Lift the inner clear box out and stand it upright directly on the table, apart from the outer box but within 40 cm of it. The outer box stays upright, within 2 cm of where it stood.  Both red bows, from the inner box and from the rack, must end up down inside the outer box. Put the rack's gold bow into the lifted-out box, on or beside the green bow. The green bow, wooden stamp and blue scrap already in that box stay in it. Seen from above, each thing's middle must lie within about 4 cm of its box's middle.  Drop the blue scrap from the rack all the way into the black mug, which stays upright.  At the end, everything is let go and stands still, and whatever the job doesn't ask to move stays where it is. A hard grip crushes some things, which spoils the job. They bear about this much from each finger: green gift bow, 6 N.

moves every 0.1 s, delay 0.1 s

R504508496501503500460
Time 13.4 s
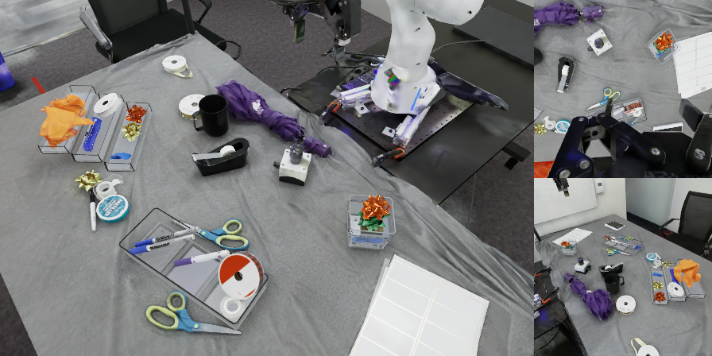C552 R521604400505599488567488426088e603534493

R507515492501505500460
R515532483503511500460
R522546474504516501460
R528559468505520501460
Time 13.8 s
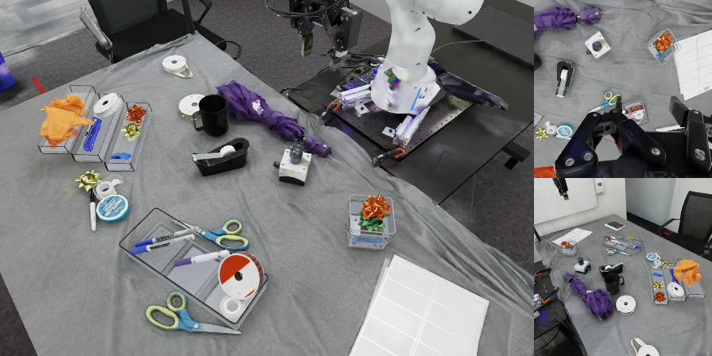C552 R523607398505599489564489424067e603534492

R531567465505522502464
R531569465506524502473
R530569465506525502483
R528569466506525502492
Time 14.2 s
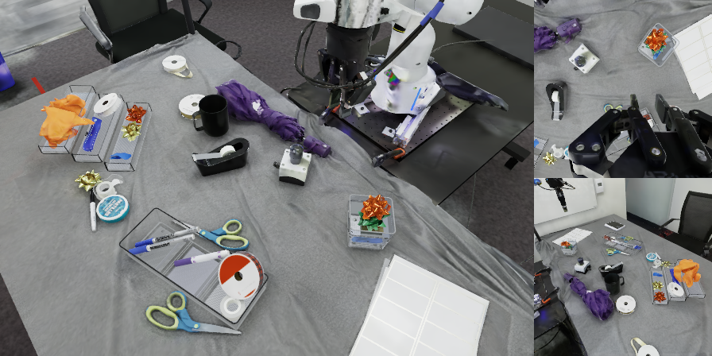C552 R534628387503600495545494411026e600533485

R527568465506524502500
R527569465506524502500
R527569463506524502500
R526568463506524502500
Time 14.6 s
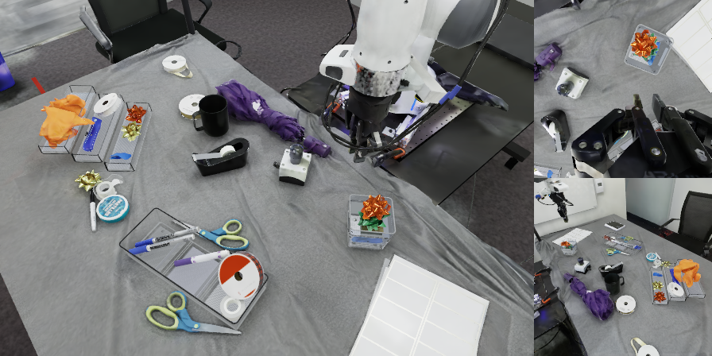C552 R544649377501600501522500402022e593534474

R526566462506524501500
R521556464505521501500
R517548466504518501500
R510533472503513501500
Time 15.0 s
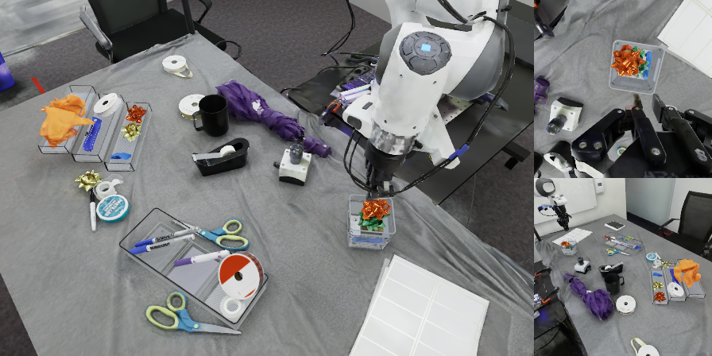C552 R553668369501600507500507400022e583537461

R505522478502509501500
R500510484500506501500
R497503488500504501500
R495499492
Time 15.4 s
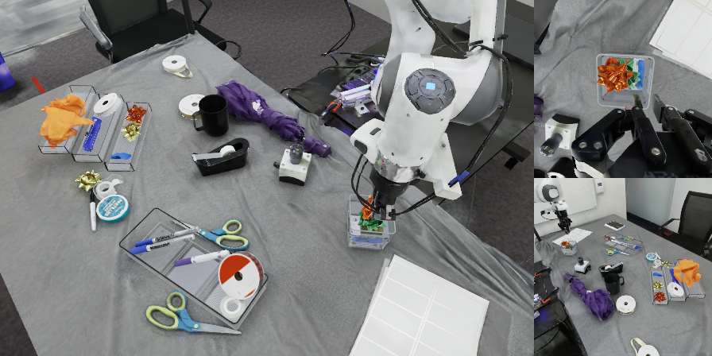C552 R556676365502600509492510401022e578541453

R495498493
R496498495
R496499495
R497500497
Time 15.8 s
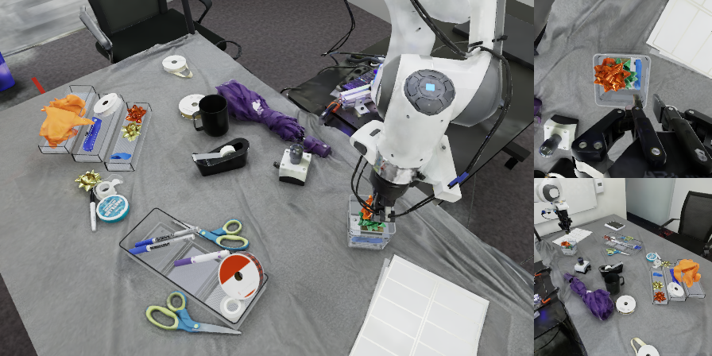C552 R556676364502600509490509401022e577541453

R498500498
hold
hold
hold
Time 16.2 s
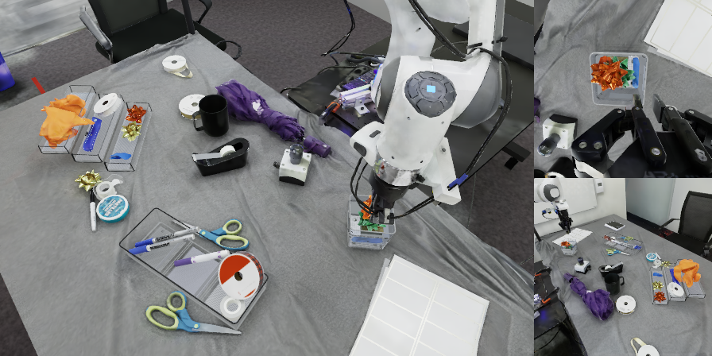C552 R555676363501600509490509401022e577542452

hold
hold
hold
R502508500
R503517498
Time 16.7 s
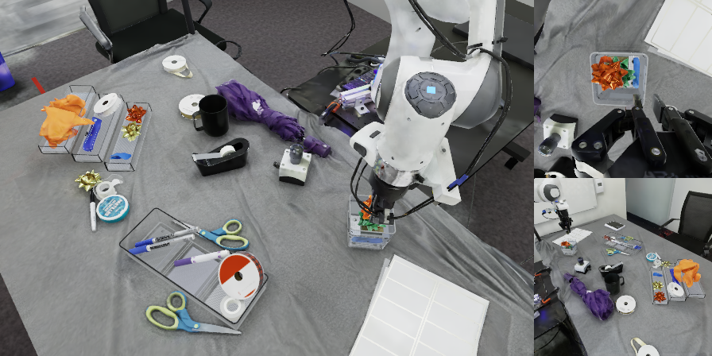C552 R555676363501600509490509401022e577542451

R505527496
R506535493
R505535492
R504532492
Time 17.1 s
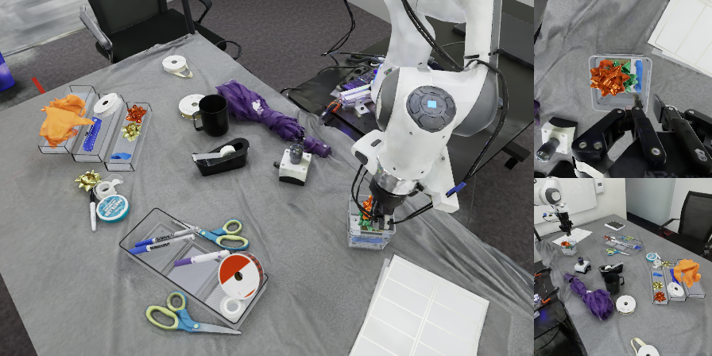C552 R557682363501599511490511401022e575544448

R502527494497500500500
R501523494497500500500
R501519495497500500500
R501516496497500500500
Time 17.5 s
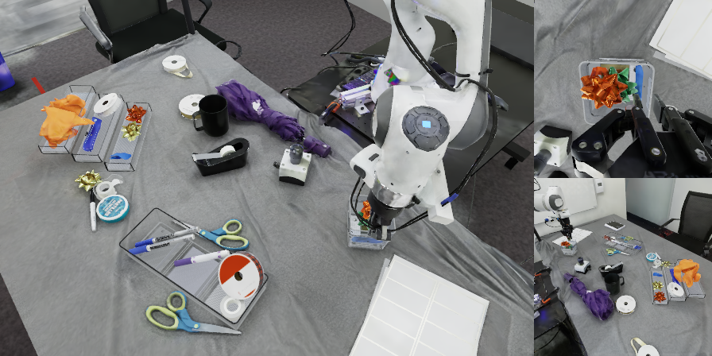C552 R557690363501599512490512401022e572547444

R501511495497500500500
R500506495497500500500
R500503495497500500500
R500501494497500500500
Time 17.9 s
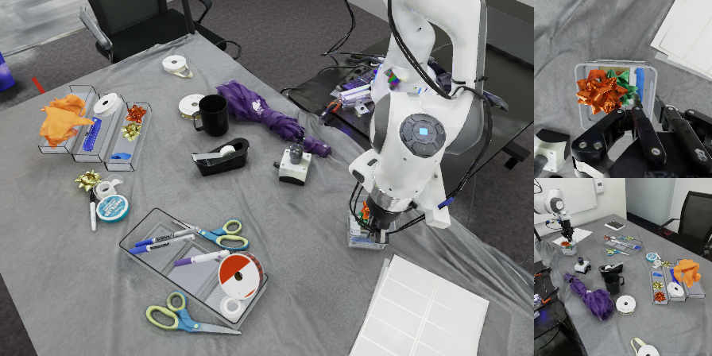C552 R557693364501599512490512401022e571549442

R501501495497500500500
R501501495497500500500
R501501497497500500478
R501502499498500500478
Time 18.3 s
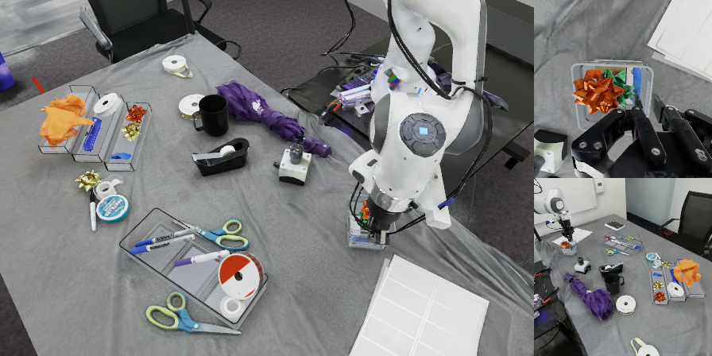C552 R557693362501599510490510401021e571549442

R501501501499500500481
R501501503500500500490
R501500503
R501500503
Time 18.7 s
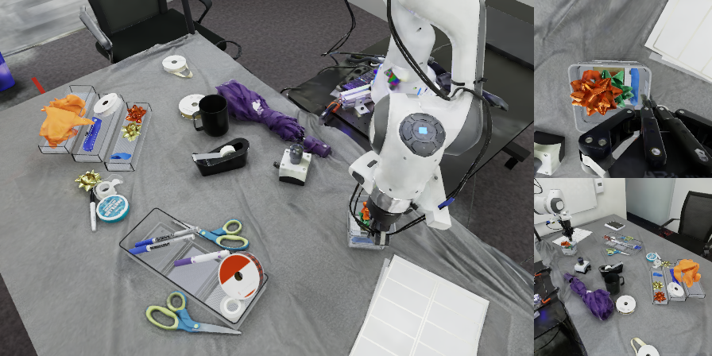C552 R557694362501600509490509401003e571549442

R500500502
R501500502
R500500502
R500500502
R500500502
R500500502
R500500502
R500500502
R500500502
R500500502
R500500502
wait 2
R501492502
R501483502
R501472502
R500461501
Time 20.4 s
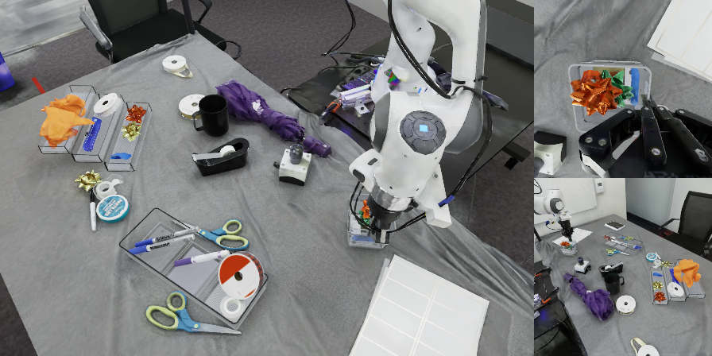C552 R558693363500600509490509401003e572548443

R501453499
R503449499
R503447499
R503448499500498497498
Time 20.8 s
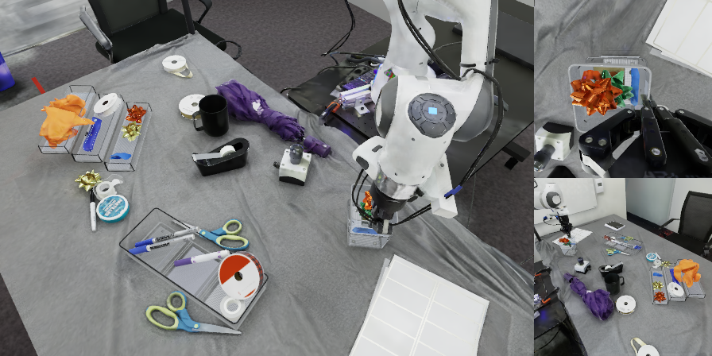C552 R557684363499600509488509401003e575544448

R486450504500498497498
R469452508500498497498
R445464513500498497498
R429475516500498497498
